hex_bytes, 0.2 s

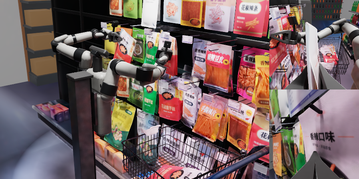R 192 435 2010, 4 -39 92, 98 19 3, 0. L -82 393 2074, 62 6 -78, -78 0 -62, 13. Base. Camera 1768, 0 34 94, 100 0 0

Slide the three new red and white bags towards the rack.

7FA8E38CB7CE959752FFF800800800800800800FFF800800800
